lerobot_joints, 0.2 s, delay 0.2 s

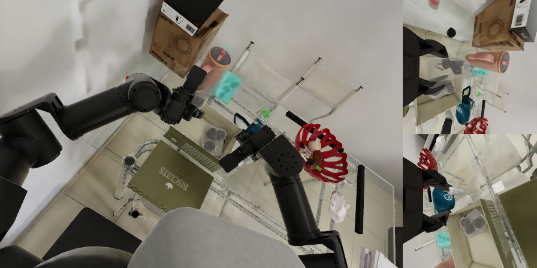R joints -62 -25 63 -77 61 -23 83, 606 -146 151, 44 -20 -88, 37 93 -2, 64. L joints -38 28 -31 -96 87 50 54, 605 117 170, 68 -16 -71, -6 -99 16, 53. Camera 100 100 853, 53 -8 -84, 45 -82 36
{"right_j1.pos": -62.1, "right_j2.pos": -25.0, "right_j3.pos": 62.6, "right_j4.pos": -77.4, "right_j5.pos": 61.0, "right_j6.pos": -23.3, "right_j7.pos": 82.9, "right_grip.pos": 69, "left_j1.pos": -37.8, "left_j2.pos": 27.9, "left_j3.pos": -30.9, "left_j4.pos": -95.6, "left_j5.pos": 87.3, "left_j6.pos": 50.5, "left_j7.pos": 54.3, "left_grip.pos": 58}

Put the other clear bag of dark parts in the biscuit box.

{"right_j1.pos": -58.3, "right_j2.pos": -30.9, "right_j3.pos": 61.4, "right_j4.pos": -83.6, "right_j5.pos": 66.9, "right_j6.pos": -15.1, "right_j7.pos": 83.4, "right_grip.pos": 73, "left_j1.pos": -49.7, "left_j2.pos": 12.4, "left_j3.pos": -33.5, "left_j4.pos": -73.2, "left_j5.pos": 94.1, "left_j6.pos": 55.3, "left_j7.pos": 69.1, "left_grip.pos": 15}
